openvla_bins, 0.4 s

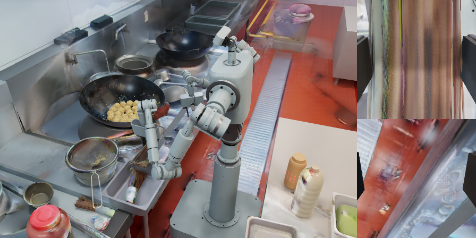R 107 -38 2226, 12 70 70, -99 15 2, 72. L -166 150 1811, 10 70 70, 92 21 -34, 61. Camera 1381, 0 -83 -56

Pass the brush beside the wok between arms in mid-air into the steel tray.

173 115 203 195 97 48 173 86 168 76 137 125 122 60
